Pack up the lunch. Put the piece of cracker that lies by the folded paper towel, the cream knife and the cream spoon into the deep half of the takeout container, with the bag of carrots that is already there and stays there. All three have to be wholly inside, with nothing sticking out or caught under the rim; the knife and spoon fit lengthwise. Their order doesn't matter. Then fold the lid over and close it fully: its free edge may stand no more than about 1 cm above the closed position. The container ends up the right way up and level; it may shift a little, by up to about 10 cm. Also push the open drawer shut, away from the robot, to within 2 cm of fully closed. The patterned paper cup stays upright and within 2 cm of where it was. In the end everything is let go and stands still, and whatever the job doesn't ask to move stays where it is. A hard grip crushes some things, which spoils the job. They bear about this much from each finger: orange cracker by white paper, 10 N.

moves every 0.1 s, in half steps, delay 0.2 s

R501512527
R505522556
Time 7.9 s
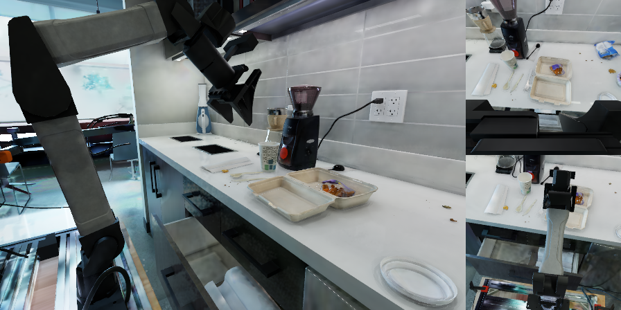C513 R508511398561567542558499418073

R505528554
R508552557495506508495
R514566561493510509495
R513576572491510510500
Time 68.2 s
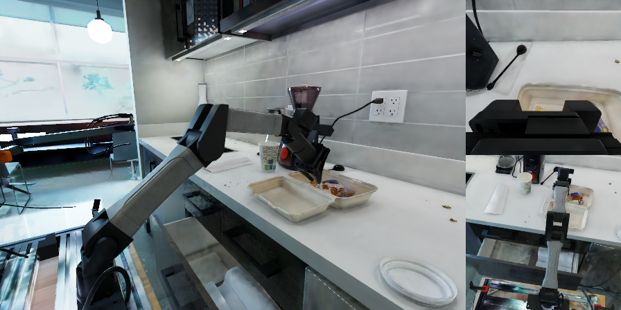C513 R573564438567565536549498413026

hold
R501500502502500499510
R501500502502500499510
R498502501500500500506
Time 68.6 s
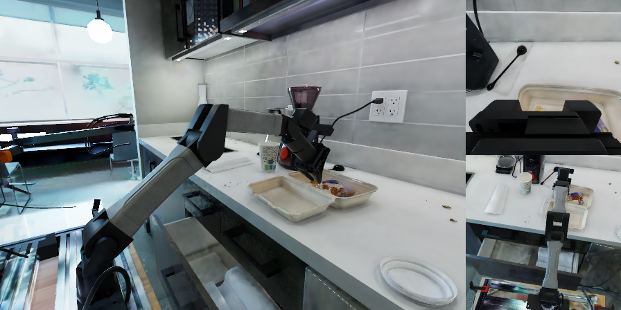C513 R573564439567564537549498413027

R497506499
R497506499
R497506499
R497506499
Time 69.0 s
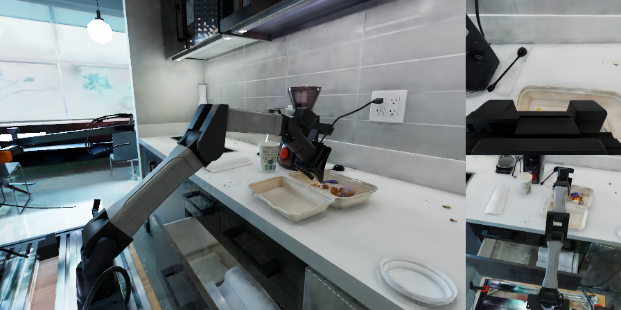C513 R574563439568563537549498413035

R489480493
R480456486
R460434472490494497500
R446420464483486489500
R439430456473480484496
R437448455465476481500
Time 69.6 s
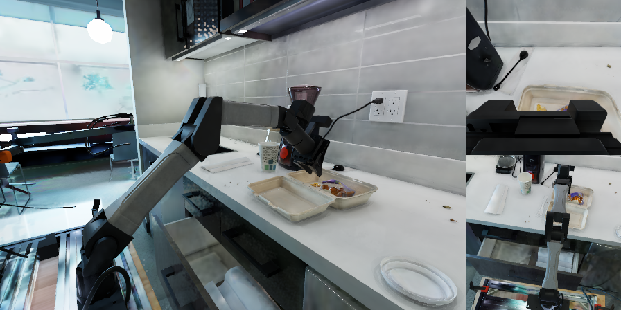C513 R572558437568563537550497413035

R436470459458472479495
R436486458454472479500
R459502470465480485500
R462502465465482485495
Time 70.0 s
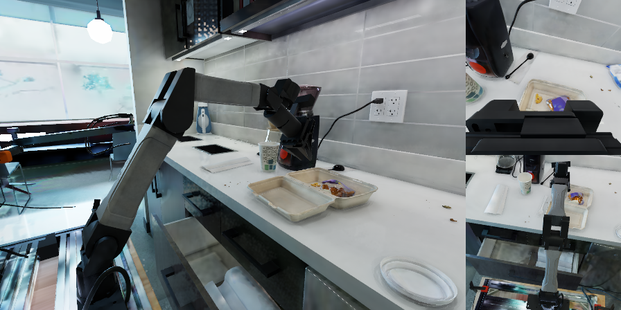C513 R559542429570560538560479423028

R454500457463480481495
R462508465467484486500
R456498467467482485496
R450498463465480481495
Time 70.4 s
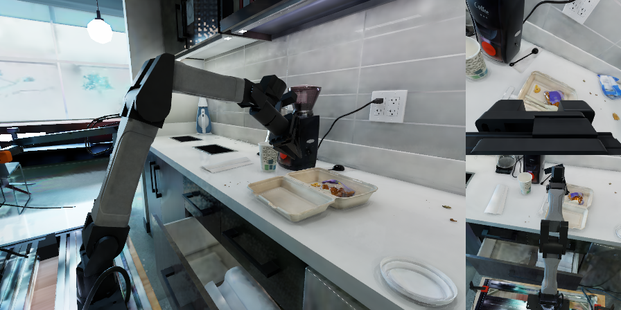C513 R551539424571560537566463434020

R460510466469484486500
R457508465467482485496
R451512458463480481495
R458520466468486488500
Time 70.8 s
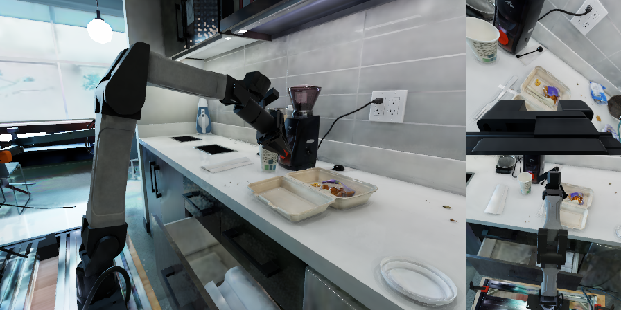C513 R543536419573557538567449446013

R457518465465484485500
R451522460463480481500
R459530464468484488500
R459530464465482487495
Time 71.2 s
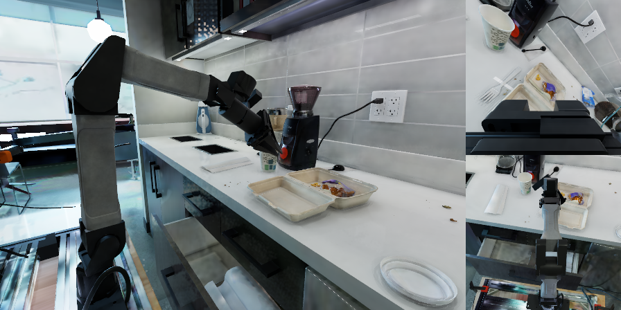C513 R535535413574555538567437460012

R456534461462482482495
R462538467466486489496
R462544467465484485500
R462552461463482481500
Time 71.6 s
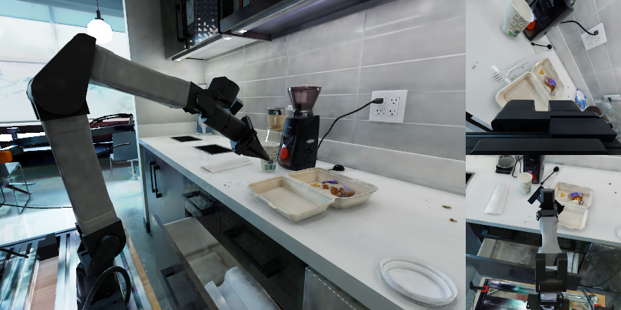C513 R526537407575554538564427477001

R464552466466484489500
R471560468462484488500
R474566469462480484508
R475562473466484489500
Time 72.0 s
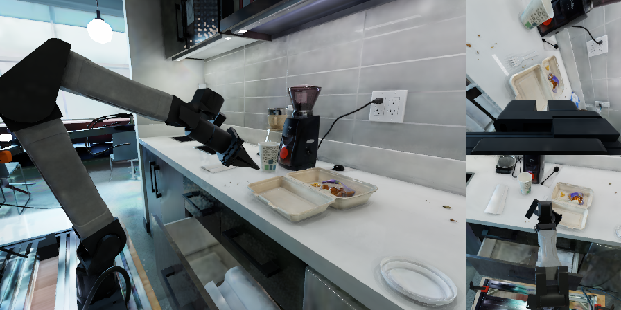C513 R520541402576552539559420490000

R482574473462484488500
R491574480462482484500
R490572478464484490500
R498574484469488496500
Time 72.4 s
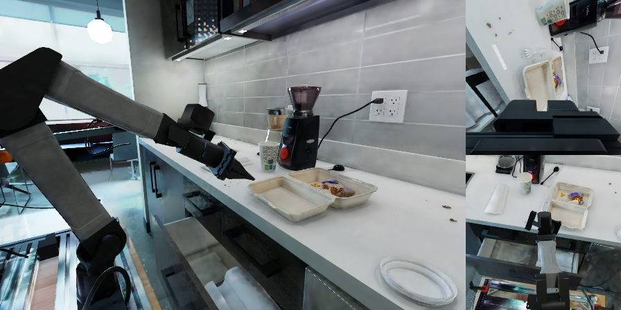C513 R516549399578548540550414507000

R510562492478492497500
R514564497481494501500
R510578492479496508500
R505574492482498509500
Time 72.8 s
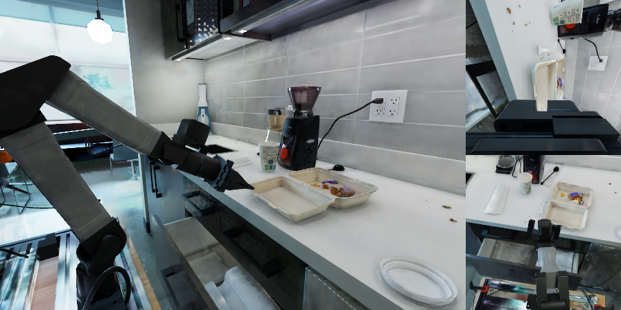C513 R515554398579545542543411516000

R509562495486498509500
R510554498488498509500
R512554498489498510500
R511554500489500510500
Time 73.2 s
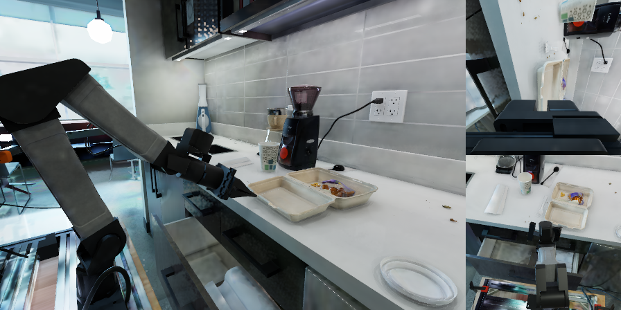C513 R517559397579546540541411521000

R511552500491500510500
R511548500491500510500
R508540499492500507500
R506536498492500507500
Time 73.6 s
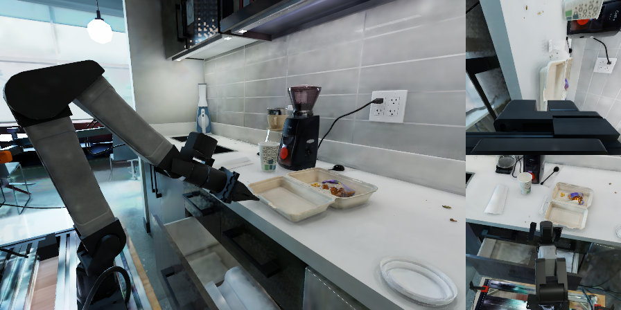C513 R519562398579547540542412522000

R504534499492500507500
R503536497493500509500
R503536497493500509500
R503536497493500509500
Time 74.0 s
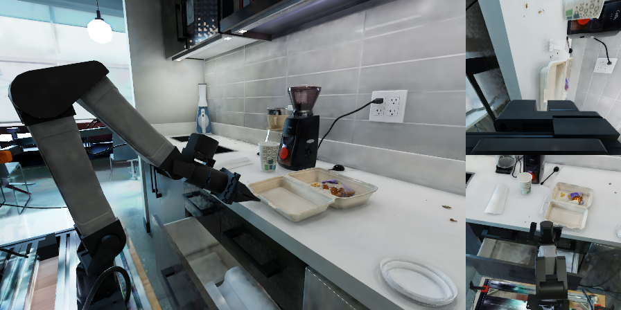C513 R520562398579547540542412522000

R501526497494500507500
R502514499
R502506499
hold
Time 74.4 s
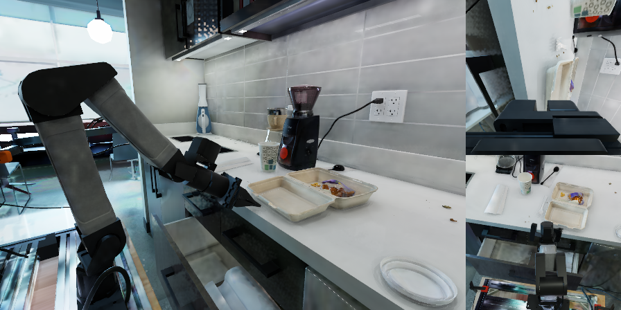C513 R520566398577551539544414524000

hold
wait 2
R528498511501498497490
R557496522504498492500
R558492524504496492500
